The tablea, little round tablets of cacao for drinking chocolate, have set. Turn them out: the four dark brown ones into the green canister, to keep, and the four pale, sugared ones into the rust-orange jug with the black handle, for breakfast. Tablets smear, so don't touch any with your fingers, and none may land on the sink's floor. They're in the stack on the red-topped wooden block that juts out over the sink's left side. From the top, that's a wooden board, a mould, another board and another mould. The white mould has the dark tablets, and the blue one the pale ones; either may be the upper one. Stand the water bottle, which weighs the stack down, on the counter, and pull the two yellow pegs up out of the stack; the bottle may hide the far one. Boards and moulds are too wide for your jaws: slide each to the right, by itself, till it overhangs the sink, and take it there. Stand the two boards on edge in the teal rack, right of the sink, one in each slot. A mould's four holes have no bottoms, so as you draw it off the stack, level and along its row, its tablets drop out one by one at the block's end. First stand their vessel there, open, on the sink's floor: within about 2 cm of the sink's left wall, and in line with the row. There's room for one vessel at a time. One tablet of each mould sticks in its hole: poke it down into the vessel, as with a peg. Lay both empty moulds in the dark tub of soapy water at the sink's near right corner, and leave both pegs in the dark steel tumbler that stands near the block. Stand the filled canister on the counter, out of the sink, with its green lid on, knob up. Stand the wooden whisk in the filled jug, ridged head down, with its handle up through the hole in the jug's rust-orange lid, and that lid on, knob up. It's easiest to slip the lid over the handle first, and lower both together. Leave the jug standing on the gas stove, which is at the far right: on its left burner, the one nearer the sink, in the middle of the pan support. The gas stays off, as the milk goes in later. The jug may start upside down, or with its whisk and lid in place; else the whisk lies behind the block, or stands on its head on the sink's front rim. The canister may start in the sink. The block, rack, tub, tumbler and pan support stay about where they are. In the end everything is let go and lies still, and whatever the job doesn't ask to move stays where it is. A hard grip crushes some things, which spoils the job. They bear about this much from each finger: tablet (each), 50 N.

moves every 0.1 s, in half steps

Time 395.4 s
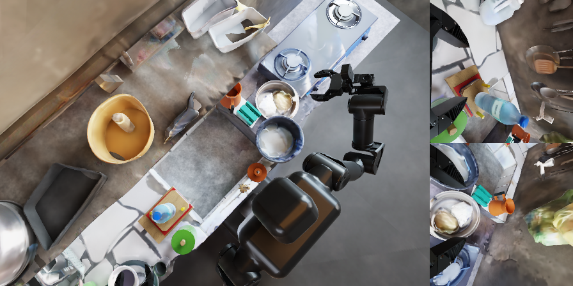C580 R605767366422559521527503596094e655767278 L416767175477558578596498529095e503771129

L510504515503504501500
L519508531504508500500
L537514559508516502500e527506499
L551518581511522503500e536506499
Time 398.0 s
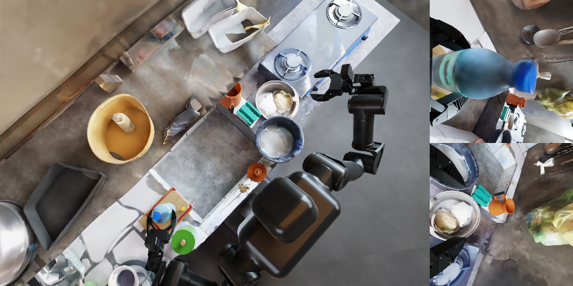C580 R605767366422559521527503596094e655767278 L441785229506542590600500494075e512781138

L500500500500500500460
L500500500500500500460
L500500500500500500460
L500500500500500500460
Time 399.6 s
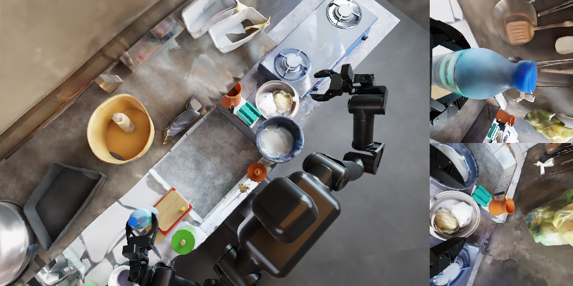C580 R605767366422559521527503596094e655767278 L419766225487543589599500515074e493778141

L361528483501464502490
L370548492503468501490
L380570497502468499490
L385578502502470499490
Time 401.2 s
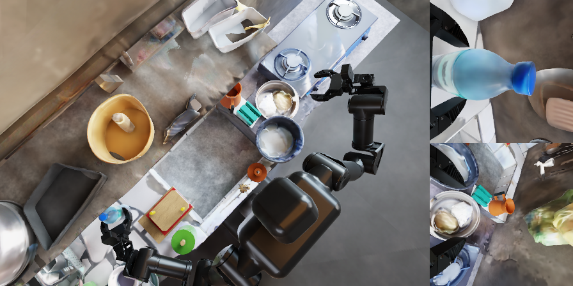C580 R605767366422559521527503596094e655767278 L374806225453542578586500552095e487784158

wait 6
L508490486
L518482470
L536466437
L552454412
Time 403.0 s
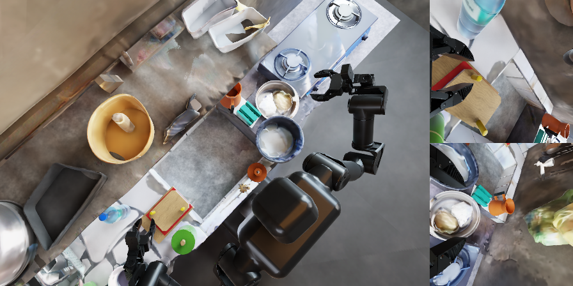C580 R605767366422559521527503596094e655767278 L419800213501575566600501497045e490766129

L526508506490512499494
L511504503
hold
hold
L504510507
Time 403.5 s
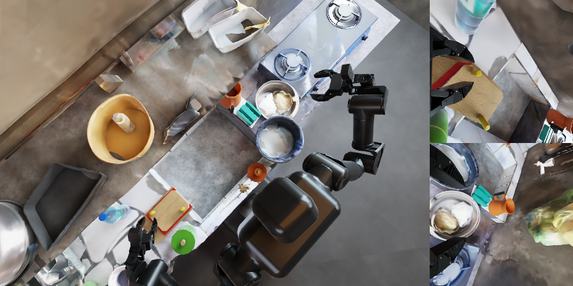C580 R605767366422559521527503596094e655767278 L421801214504577564600500494041e489764129

L503520514
L503530526
L501536531
L504532528
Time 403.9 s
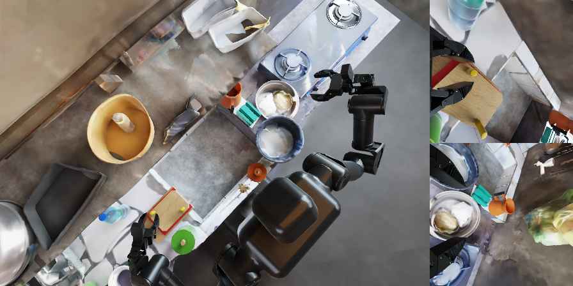C580 R605767366422559521527503596094e655767278 L422806219504577564600500494041e488766131

L503526521
L500512512500500500460
L500504504500500500460
L498500501500500500469
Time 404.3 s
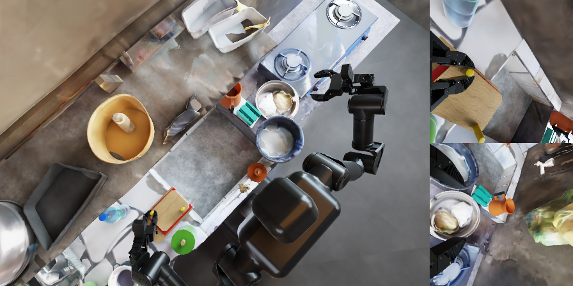C580 R605767366422559521527503596094e655767278 L422809221504577564600500493015e487767132

L498500501500500500486
L498500501500500500486
L500500500500500500486
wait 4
L500482500
L500464500
L499432503
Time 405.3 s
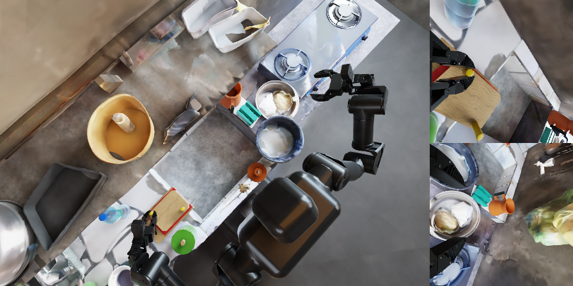C580 R605767366422559521527503596094e655767278 L422804220505577564600499494015e486765131

L499412503
L501406486
L503410469504498503490
L512438423503494501490
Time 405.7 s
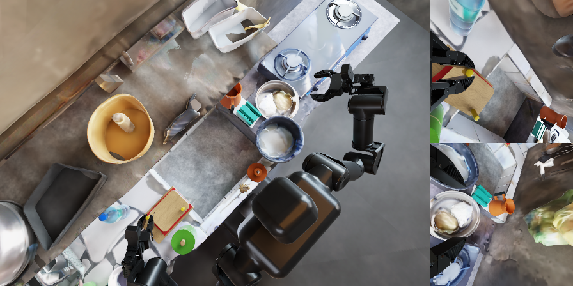C580 R605767366422559521527503596094e655767278 L423787215504576565600500494015e486762129

L521460388503492501490
L524476368503490501490
L523474367503492501490
L523476367503490501490e586480462
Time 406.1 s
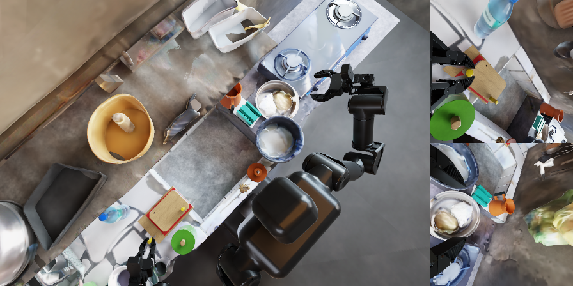C580 R605767366422559521527503596094e655767278 L428781191501574567600500498015e502763122

L520476366503488501490e582470462
L522488360503486501490
L522496362507486501490
L520522382509486500490
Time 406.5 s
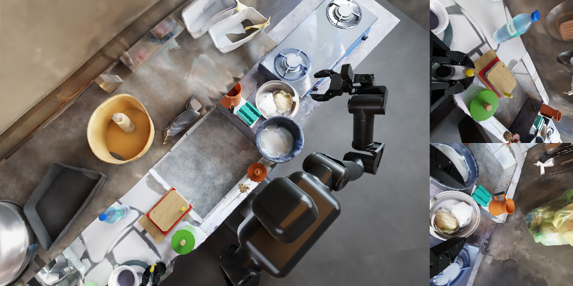C580 R605767366422559521527503596094e655767278 L433779164495572570600501506015e517760118

L516542400509486500490e562480489
L511570446506492499490e545476487
L506590474498494496490
L506596499
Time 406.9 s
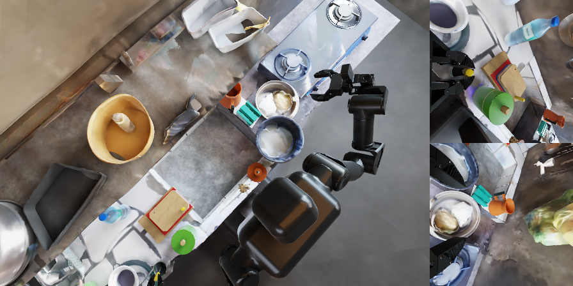C580 R605767366422559521527503596094e655767278 L434793155492570571599501511015e525759117

L503592501
L503574501e501496497
L503556501e499488494
L505530497501502497516
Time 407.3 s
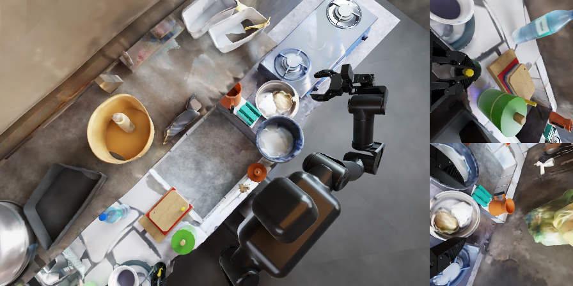C580 R605767366422559521527503596094e655767278 L435807155492570571599500511015e526759118

L503510501502500499516
L498498501500500500514
L498498501500500500506
hold
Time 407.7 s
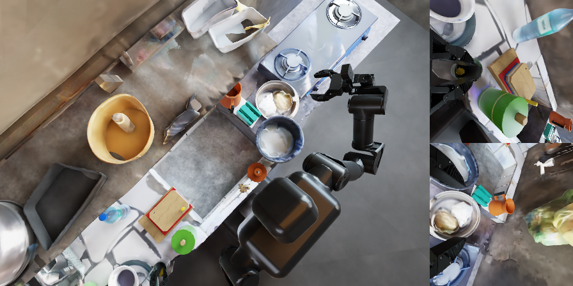C580 R605767366422559521527503596094e655767278 L435807155492569572599500511029e525759118

hold
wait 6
L500480500
L500462500
L517434518496512502500
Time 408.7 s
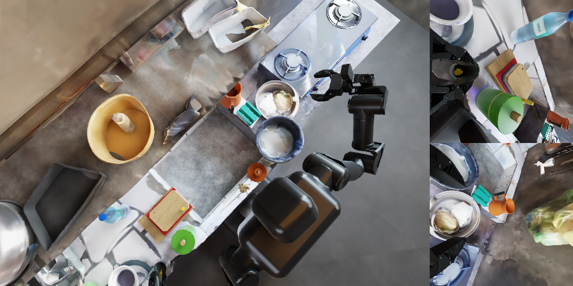C580 R605767366422559521527503596094e655767278 L435802156493569572599500510029e525757117

L534418536494524501500
L559432570492544502511e492440468
L581456593490558503511e483436468
L588472593487562501514
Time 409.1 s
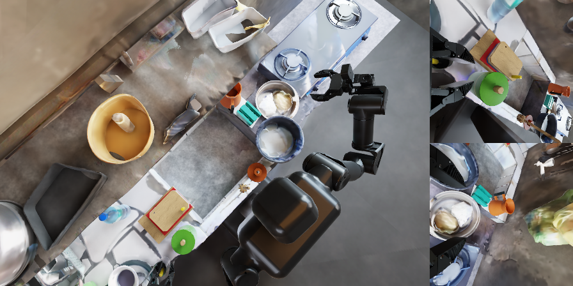C580 R605767366422559521527503596094e655767278 L445790168510572568599502484037e524749112

L583472589488558500509
L560478568492542502508
L541488546496528500500e471452484
L522496520497514499500e483458486
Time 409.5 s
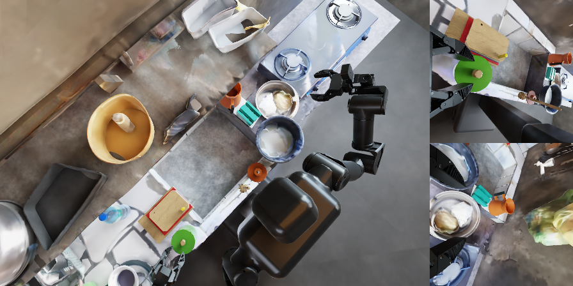C580 R605767366422559521527503596094e655767278 L458785183530576558588501453047e517742110

L510502501497506499500
L503502496
hold
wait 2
L506512506
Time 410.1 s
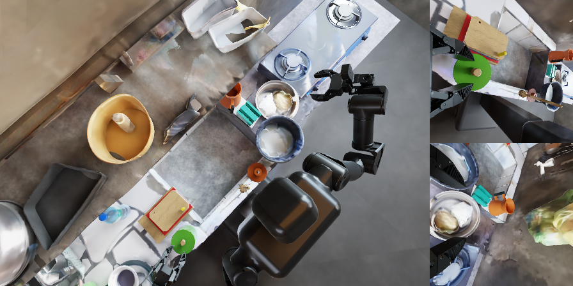C580 R605767366422559521527503596094e655767278 L458785183531576557588501452047e516740109

L509522513
L515532524
L518538529e495484496
L518534524e494484497
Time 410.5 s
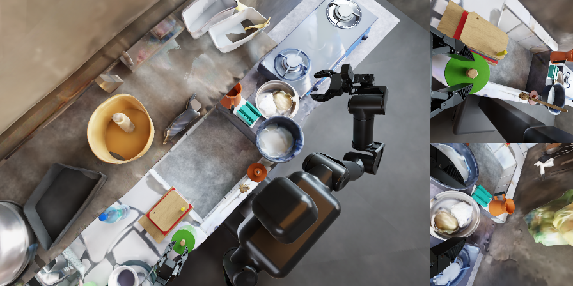C580 R605767366422559521527503596094e655767278 L460791187530576557588501452047e516739109

L517528518
L509514513499500498460
L504504507499500498460
L501500502500500500461
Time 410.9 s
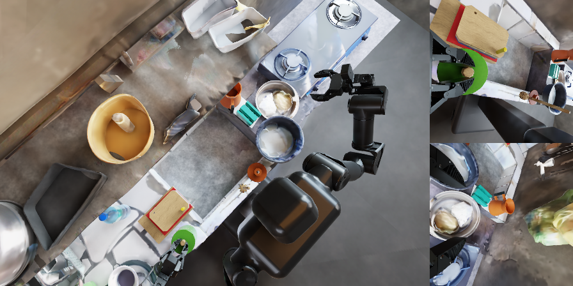C580 R605767366422559521527503596094e655767278 L462794189531576557588500452023e516738109

L501500502500500500478
L501500502500500500478
L501500502500500500478
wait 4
L500480500
L500460500
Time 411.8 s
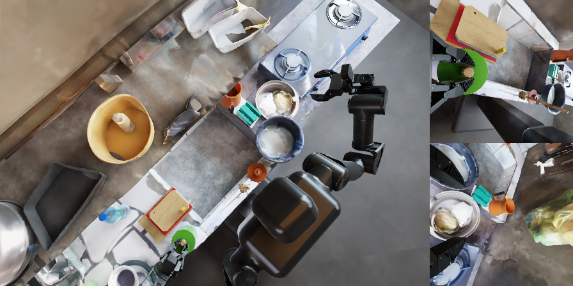C580 R605767366422559521527503596094e655767278 L462792189531576557588499452023e515738109

L452460496499486503490
L408474491499470503490
L370490487501456502490
L356504483501450502490
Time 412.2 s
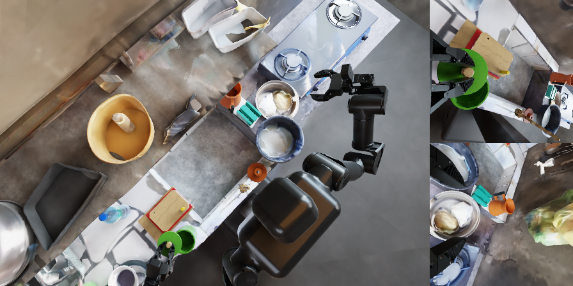C580 R605767366422559521527503596094e655767278 L443788188517577562597499474023e509739109

L360532481501452502490
L369556481501454502490
L384582479500458500490
L395596480501462497490
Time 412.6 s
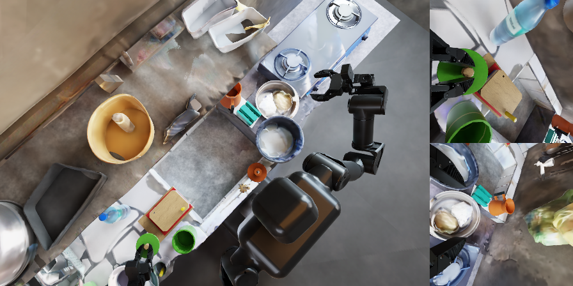C580 R605767366422559521527503596094e655767278 L417801184495577564600501506023e499743113

L404602479501464497490e456542529
L405602481500464500490e457544533
L435588490502476499490
L466574496502488499490
